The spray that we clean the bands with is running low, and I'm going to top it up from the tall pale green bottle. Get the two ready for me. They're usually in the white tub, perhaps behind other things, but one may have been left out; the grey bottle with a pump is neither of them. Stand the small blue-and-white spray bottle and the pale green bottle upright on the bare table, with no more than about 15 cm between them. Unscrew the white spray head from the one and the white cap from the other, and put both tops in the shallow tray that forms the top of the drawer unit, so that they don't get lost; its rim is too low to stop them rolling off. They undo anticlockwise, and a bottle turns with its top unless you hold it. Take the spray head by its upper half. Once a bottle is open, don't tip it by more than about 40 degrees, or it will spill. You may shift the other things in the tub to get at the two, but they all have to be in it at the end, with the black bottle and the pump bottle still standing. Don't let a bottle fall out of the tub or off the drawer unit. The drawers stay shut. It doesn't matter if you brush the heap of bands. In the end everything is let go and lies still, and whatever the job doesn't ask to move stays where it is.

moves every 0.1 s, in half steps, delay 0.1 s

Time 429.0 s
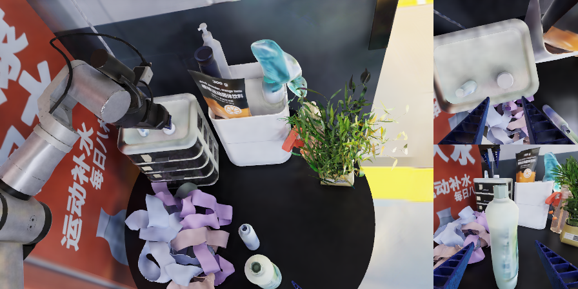C559 R475721270458500591591500542097e531670166 L417685365506595532598500481051e378623291

hold
hold
hold
hold
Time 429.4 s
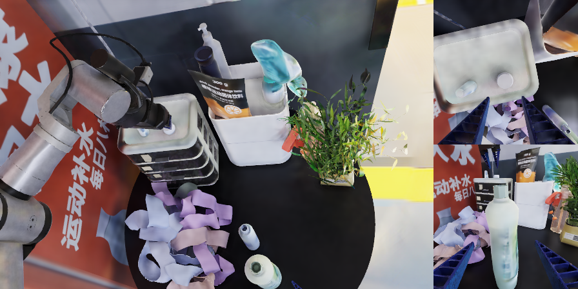C559 R475721270458500591591500542097e531670166 L417685365506594532598500481051e378623291

done
